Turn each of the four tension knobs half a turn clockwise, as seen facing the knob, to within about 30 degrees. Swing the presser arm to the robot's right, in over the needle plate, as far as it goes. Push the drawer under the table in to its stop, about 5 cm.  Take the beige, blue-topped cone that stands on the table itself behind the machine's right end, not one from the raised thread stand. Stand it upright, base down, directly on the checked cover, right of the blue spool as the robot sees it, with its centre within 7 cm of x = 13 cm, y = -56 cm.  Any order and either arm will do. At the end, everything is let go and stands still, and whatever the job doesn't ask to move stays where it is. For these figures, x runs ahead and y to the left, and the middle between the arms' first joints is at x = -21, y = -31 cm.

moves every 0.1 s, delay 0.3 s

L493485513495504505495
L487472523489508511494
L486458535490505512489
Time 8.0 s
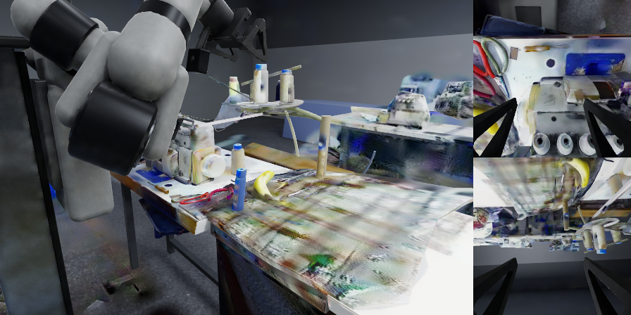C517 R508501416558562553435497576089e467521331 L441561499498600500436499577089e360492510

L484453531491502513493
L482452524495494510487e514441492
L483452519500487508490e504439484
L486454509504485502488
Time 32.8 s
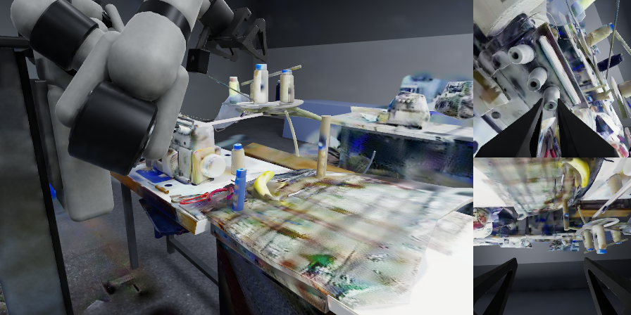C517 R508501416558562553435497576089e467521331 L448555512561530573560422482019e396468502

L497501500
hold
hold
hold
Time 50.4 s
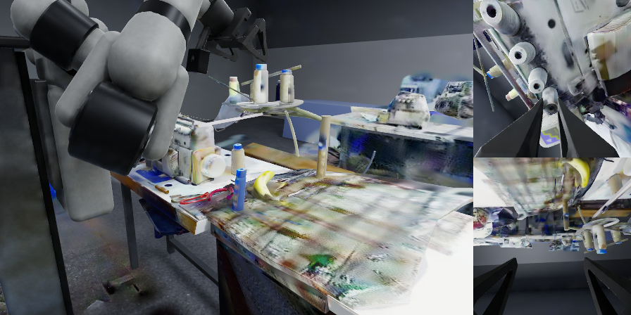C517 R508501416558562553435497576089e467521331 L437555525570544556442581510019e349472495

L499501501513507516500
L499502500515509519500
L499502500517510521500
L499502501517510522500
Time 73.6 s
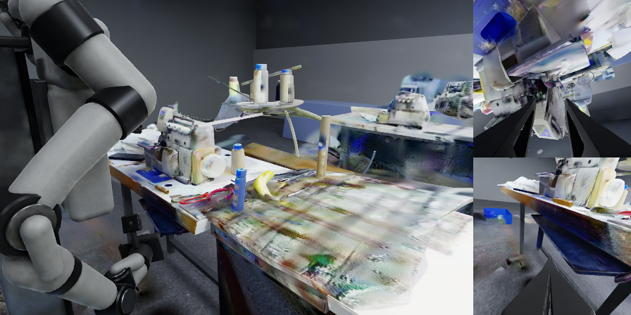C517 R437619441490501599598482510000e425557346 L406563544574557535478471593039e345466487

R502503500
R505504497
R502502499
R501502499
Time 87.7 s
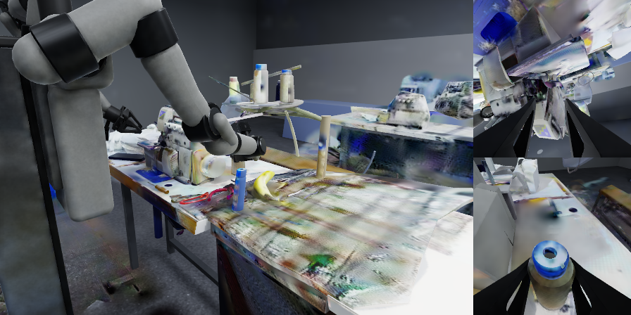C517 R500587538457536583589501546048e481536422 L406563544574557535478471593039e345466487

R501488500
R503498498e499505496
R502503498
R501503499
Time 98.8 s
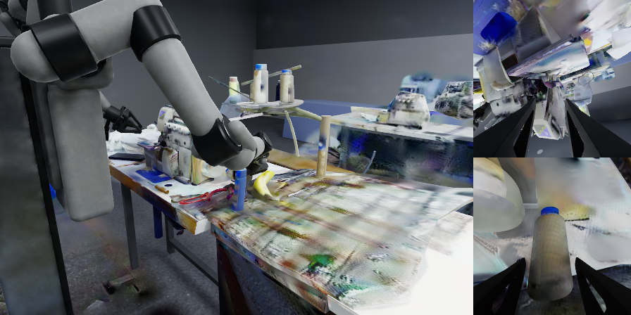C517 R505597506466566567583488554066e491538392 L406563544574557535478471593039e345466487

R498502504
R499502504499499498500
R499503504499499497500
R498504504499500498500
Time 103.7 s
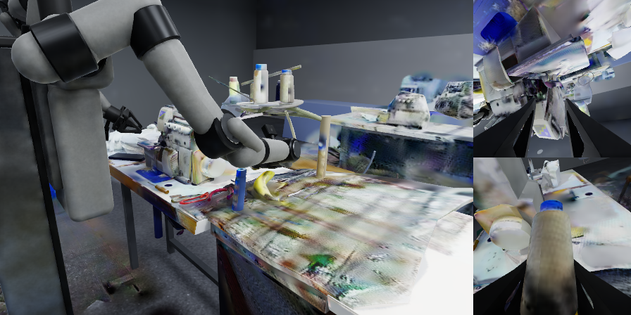C517 R514581502436529571577523560050e492537398 L406563544574557535478471593039e345466487

R510495476e500504478
R511502472499502497490
R509501468498502495490
R509500474499502495490
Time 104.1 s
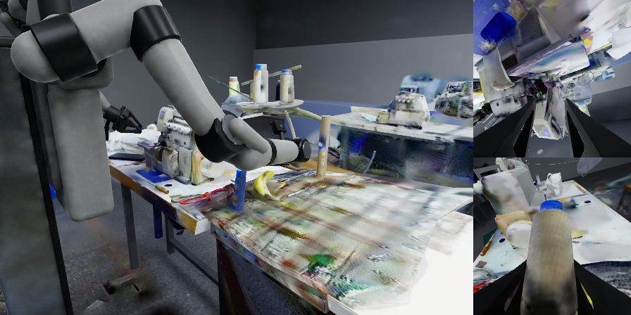C517 R520577493437527573578521559050e493537390 L406563544574557535478471593039e345466487

R511505472498503494490
R510504469498504492490
R509502474498503493490
R511504472498504491490
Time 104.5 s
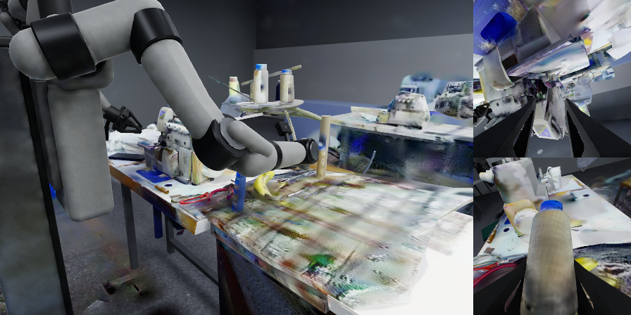C517 R521578483440532573580518558050e493537379 L406563544574557535478471593039e345466487

R509504469498504489490
R507504474498503492490
R509508471497505492490e493497473
R508506470498506490490e491496469
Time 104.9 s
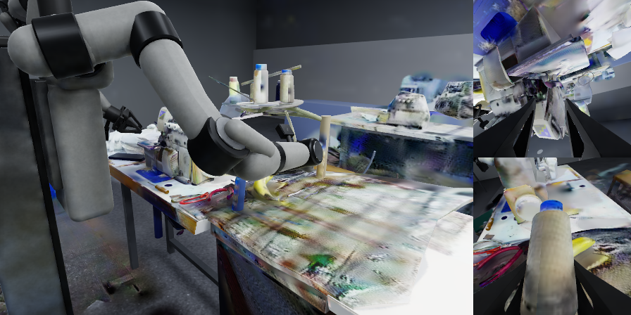C517 R524578471447541574584510554050e492535368 L406563544574557535478471593039e345466487

R505508474498504492490
R506512472497505493490
R507511469498508491490
R506507474499506493490
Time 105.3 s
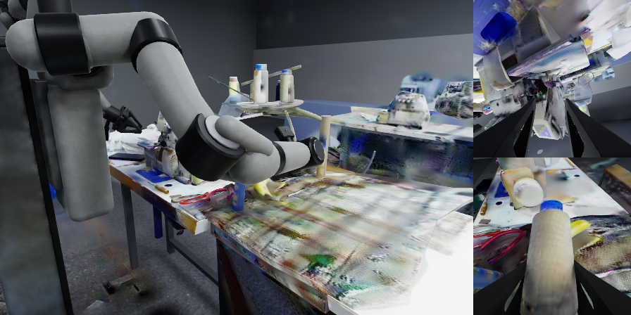C517 R527581460457550575587503548050e490532356 L406563544574557535478471593039e345466487

R505512473498507495490
R505512471499509494490
R504511475498507495490
R503514474497507496490
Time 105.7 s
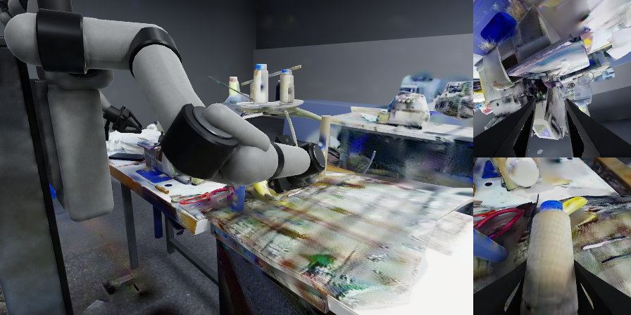C517 R529585450469555578592496539050e487528347 L406563544574557535478471593039e345466487

R504512472497509496490
R505510475497507496490
R502512476496505497490e497486490
R503509477497505496490e500482492
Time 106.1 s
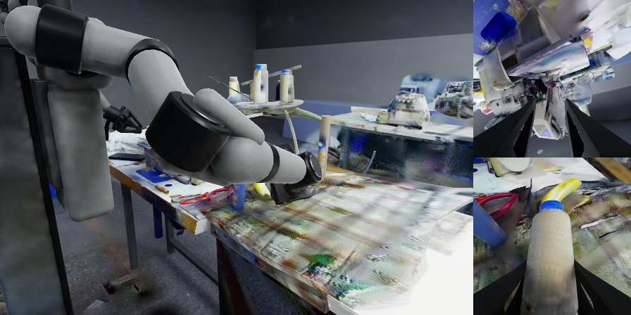C517 R532589439483559579596491527050e485522340 L406563544574557535478471593039e345466487

R503510477496505496490
R498509486497502498490
R498506489497500498490
R501502490498502498490
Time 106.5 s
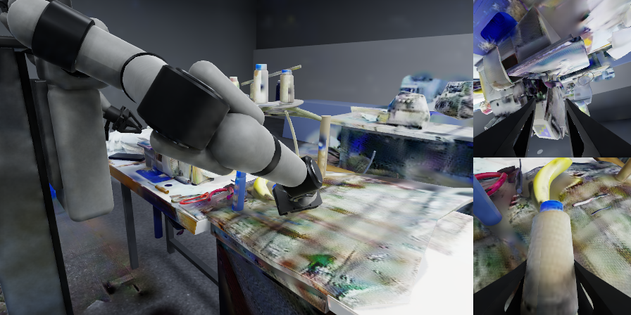C517 R534593429493564577597488519050e486514338 L406563544574557535478471593039e345466487

R504502488496501497490e515471514
R505499492498501497490
R506497495499501497490
R506498497
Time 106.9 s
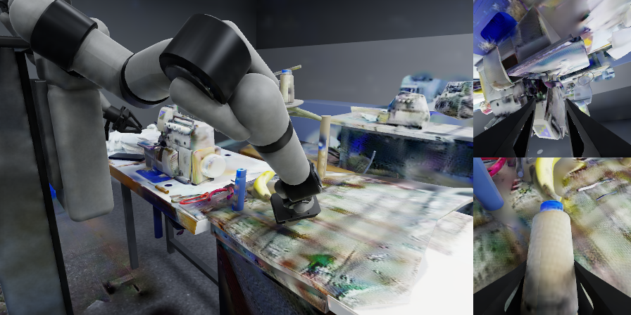C517 R532596424494567574598489519050e492503341 L406563544574557535478471593039e345466487

R505501499
R504503499500500498490
R502505499
R501505498
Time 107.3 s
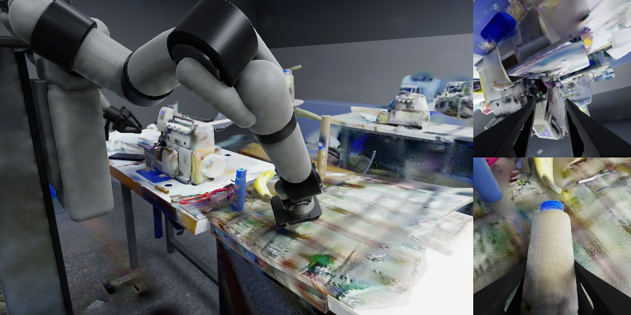C517 R534596422496569573597487518050e493500342 L406563544574557535478471593039e345466487

R502502499
R502500499
R502499500
R502499500
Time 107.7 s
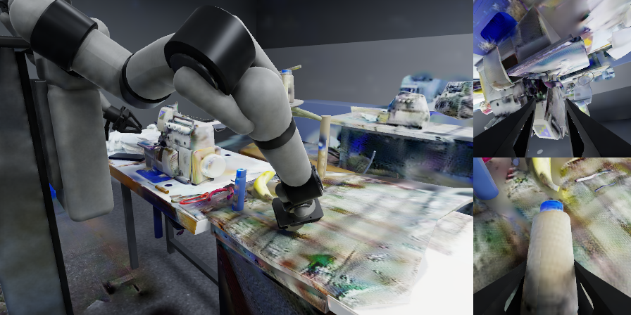C517 R534598422497569573597486518050e492502342 L406563544574557535478471593039e345466487

R502499500
hold
R501502500
R501505500
R499505500
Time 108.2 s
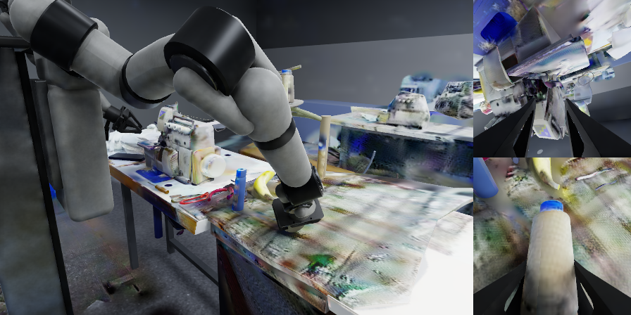C517 R534598422497569572597486518050e492503341 L406563544574557535478471593039e345466487

R497508498
R498508499
R499506499
R496509497
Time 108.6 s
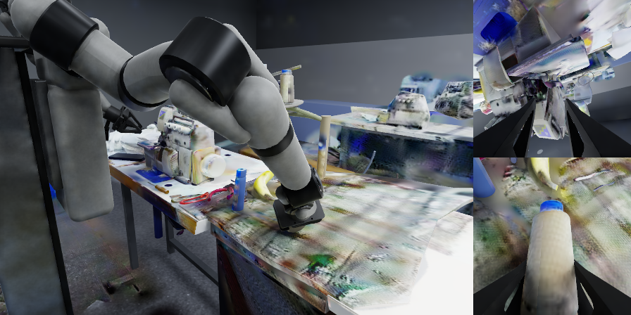C517 R535599422497568573597485518050e490506340 L406563544574557535478471593039e345466487

R497510497
R496510496
R500500500500500500490
R500500500
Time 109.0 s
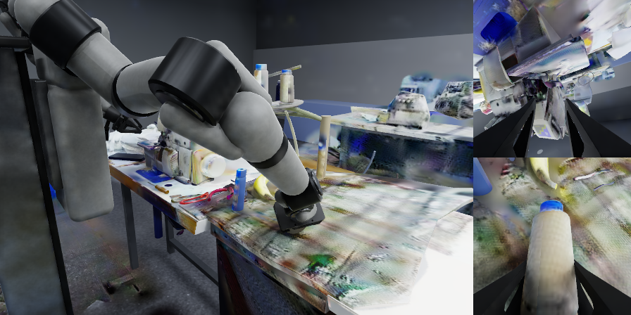C517 R536599423498568574597483518050e488510338 L406563544574557535478471593039e345466487

hold
hold
R499501500
R499501500500500500527
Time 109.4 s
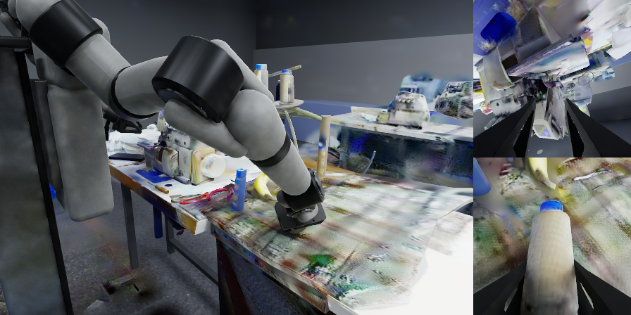C517 R536599423498567574597483518050e489510339 L406563544574557535478471593039e345466487

R499501500499500500527
R499501500500499500520
hold
R498501500
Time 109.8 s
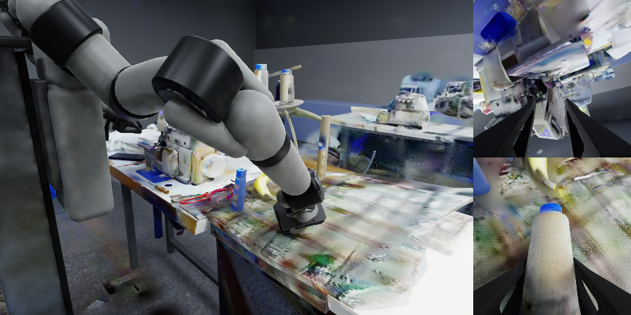C517 R536599423498568574597483518072e489510339 L406563544574557535478471593039e345466487

hold
hold
R499499501493500499500
R499498502485499498500
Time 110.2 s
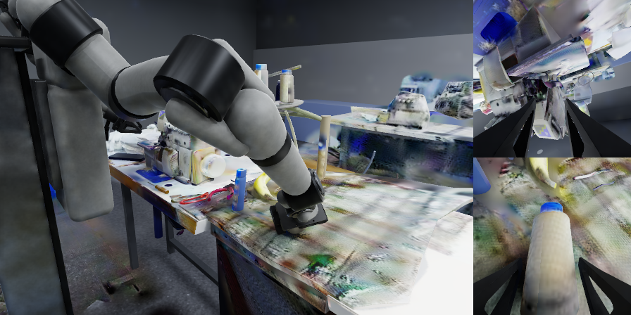C517 R536600423498568574597483518075e490509340 L406563544574557535478471593039e345466487

R501496503482500497500e510481508
R502494504484500497500e516475515
R502494505483500496500
R502495505483501495500
R498499504483502496500
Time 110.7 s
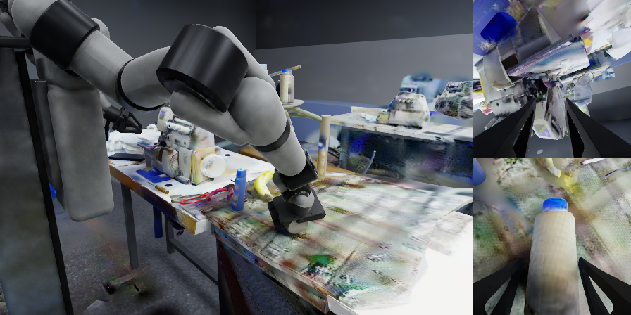C517 R535600423499582557597486521075e492504342 L406563544574557535478471593039e345466487

R495503502483504497500
R495504505483504496500
R496503507484504495500
R497503503490503497500e511485532
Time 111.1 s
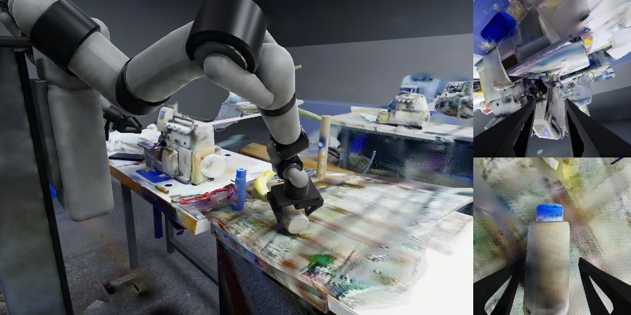C517 R536598425507593536597485520075e498496352 L406563544574557535478471593039e345466487

R499504501493502499500e508486527
R503501504494502498500
R505497510495501497500
R504499506494502498500
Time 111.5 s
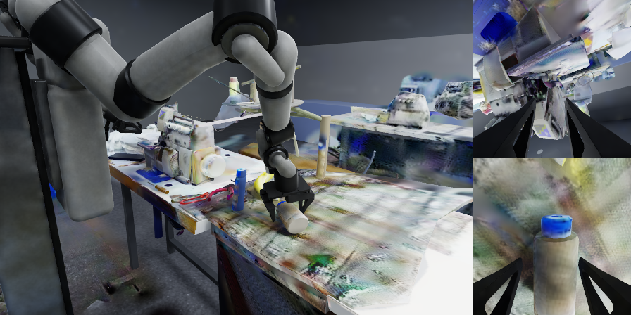C517 R533601426510597520598486517075e503491364 L406563544574557535478471593039e345466487

R501503504494502498500e504490529
R501502504495501498500e503488528
R502499503
R504496503
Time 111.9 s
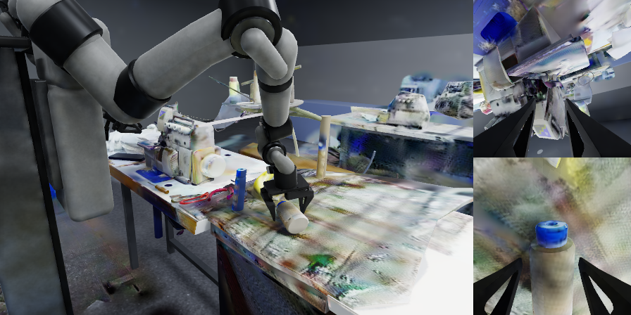C517 R534600430513598513598485516075e505489371 L406563544574557535478471593039e345466487

R504497502
R504497502
R504496502
R503497502
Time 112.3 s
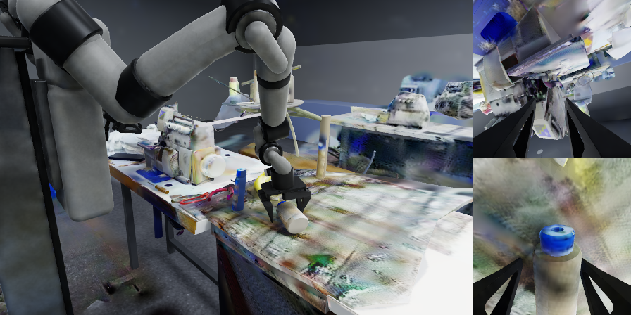C517 R533601430514599510597485517075e505487377 L406563544574557535478471593039e345466487

R502498501
hold
hold
R500500500500500500492
R500500500500500500492
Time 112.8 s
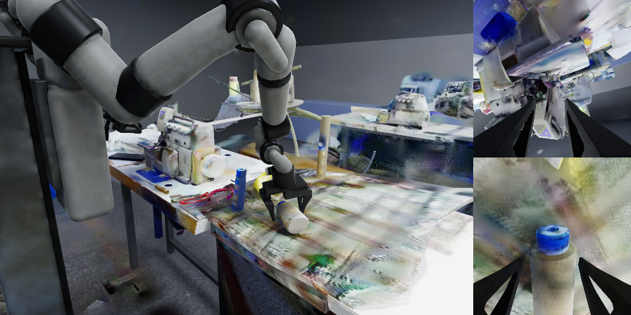C517 R534600431514598510597484517075e505486377 L406563544574557535478471593039e345466487

R500500500501500500485
R500500500500500500485
R500500500500500500485
R500500500500500500485
R500500500500500500485
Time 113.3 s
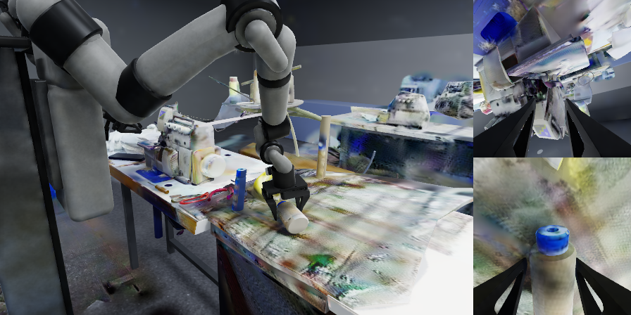C517 R534600431514598511597484517054e505486377 L406563544574557535478471593039e345466487

R500500500500500500485
R500500500500500500492
R500500500500500500492
R500491500500500500492
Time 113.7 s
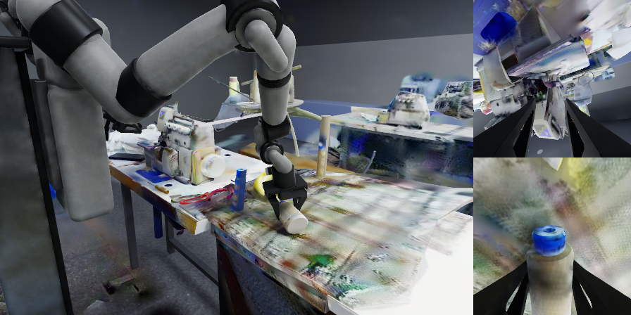C517 R534600431514598511597484517048e505486377 L406563544574557535478471593039e345466487

R500482500
R501484501
R501494500
R498501497
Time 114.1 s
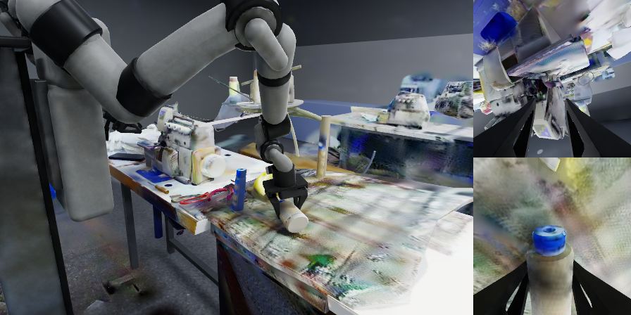C517 R535597431516598511597483517048e505485376 L406563544574557535478471593039e345466487

R497502497e500497503
R497502497e500497503
R498501500
R500499502
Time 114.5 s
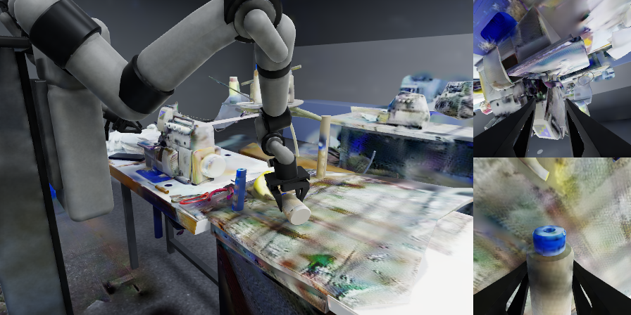C517 R536595431516598511597482516048e505483376 L406563544574557535478471593039e345466487

R500499502
R500499502
hold
hold
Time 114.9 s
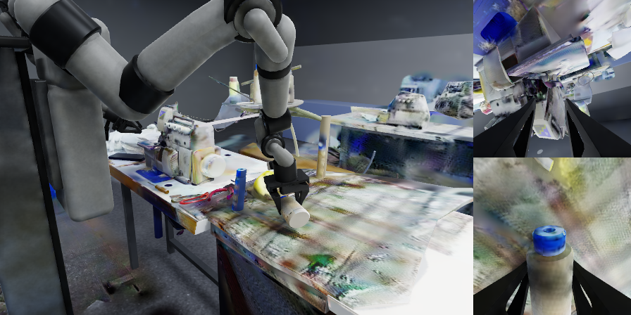C517 R535595430515598511597483516048e505483376 L406563544574557535478471593039e345466487

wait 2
R498493496508498502490
R496487492515495503490
R497484492519497504490
R497482501521497504490
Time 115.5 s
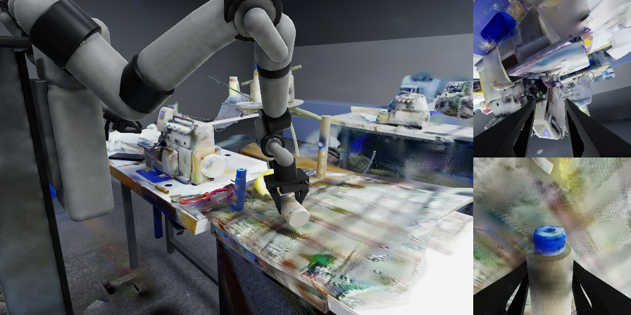C517 R534594431514598515597483518048e504482372 L406563544574557535478471593039e345466487

R499483507521499505490
R500485510520502505490
R499488512520503504490
R498491509520505504490
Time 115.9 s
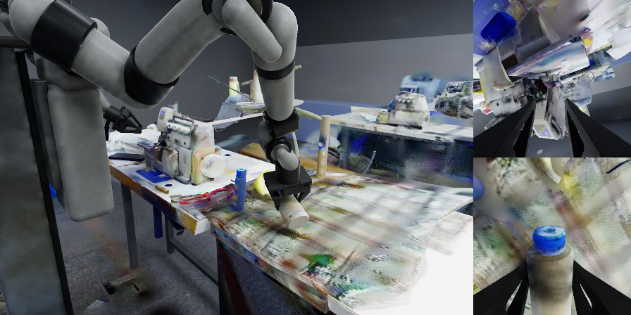C517 R532590427506591540598486517048e500483356 L406563544574557535478471593039e345466487

R496492504520505503490
R495491501519505502490
R496489499519505500490
R495489497520505500490
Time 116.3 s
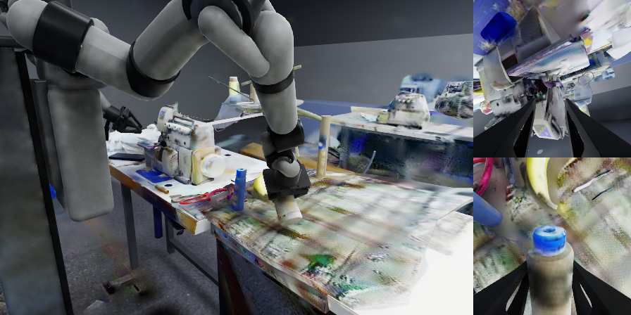C517 R529587431502577564599490509048e496486348 L406563544574557535478471593039e345466487

R494492495519504501490
R492494494519504501490
R492495494519504501490
R489499492519504502490
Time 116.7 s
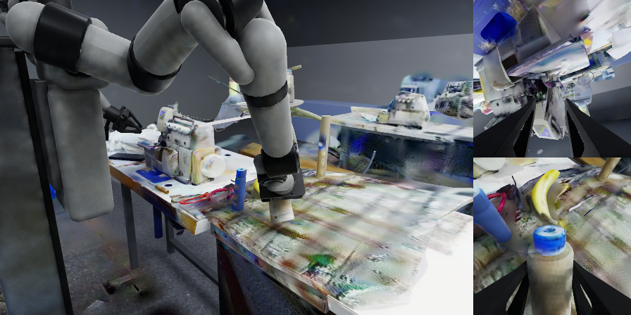C517 R526582430505556583600491500048e494488345 L406563544574557535478471593039e345466487

R489501492519504502490
R490500492519505502490
R490502493519504502490
R489504494519504502490
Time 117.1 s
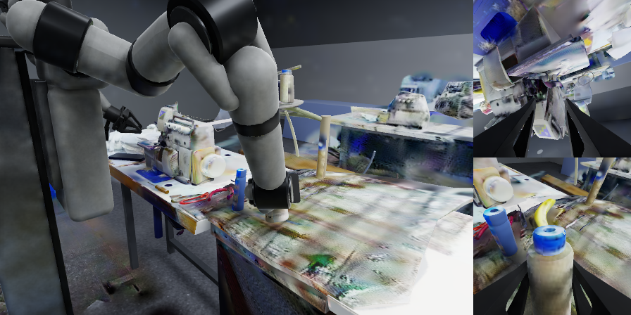C517 R524578428509530595599492493048e492497342 L406563544574557535478471593039e345466487

R490505496520503502490
R492505497520503502490
R495505498512503502490
R497506499505502502490
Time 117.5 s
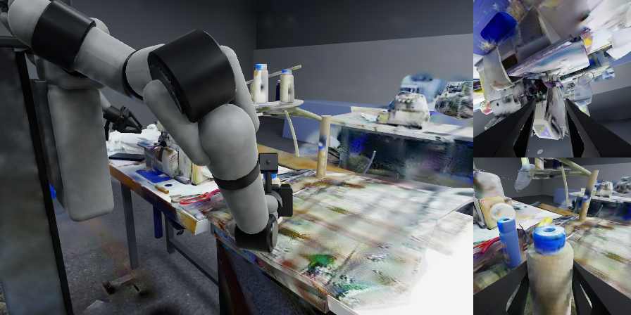C517 R520578426514504599599496487048e485512337 L406563544574557535478471593039e345466487

R500505500502501500490
R501506500
R499508500502500500490
R499506501
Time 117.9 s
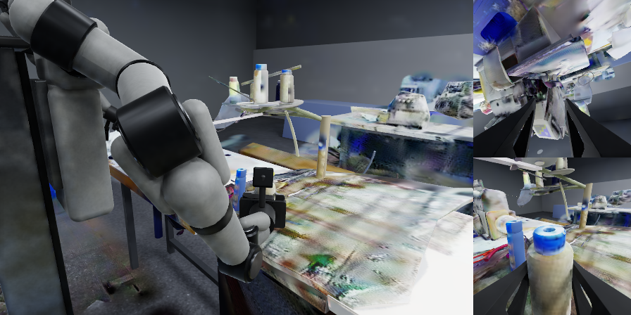C517 R519581425516493598599500484048e478524334 L406563544574557535478471593039e345466487

R500502501
hold
hold
hold
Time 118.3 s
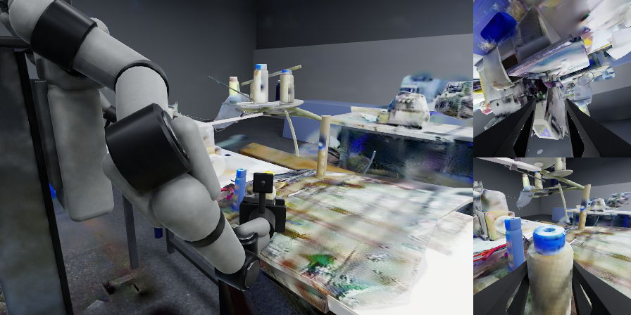C517 R519582425517491598599500483048e475528334 L406563544574557535478471593039e345466487

hold
R501504500
R500507500
R499506500
R499505501
R499506501
R499505500
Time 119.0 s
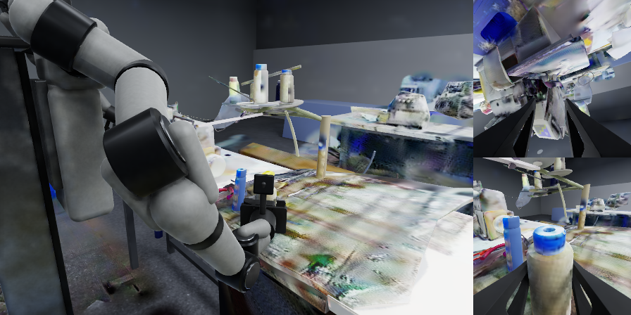C517 R519584425517491598599500483048e474530335 L406563544574557535478471593039e345466487

R499505500
R499507500
R499508500
R500500500500500500490
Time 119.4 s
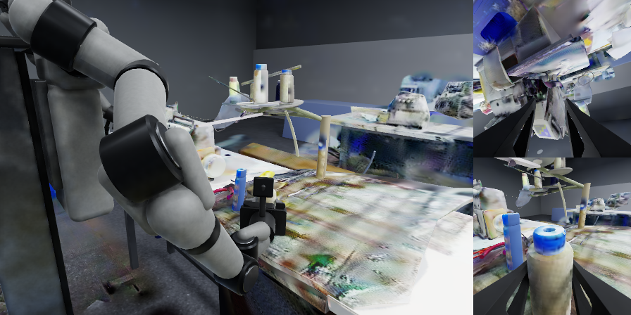C517 R519585425516490598599500483048e473531335 L406563544574557535478471593039e345466487

R500500500
hold
R499502500
R499502499
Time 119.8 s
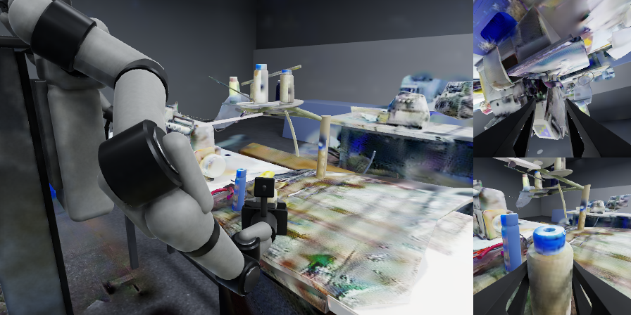C517 R520584426516489598599499483048e472533336 L406563544574557535478471593039e345466487

R499502499500500501527
R499502500500500500527
R499502500500500500519
hold
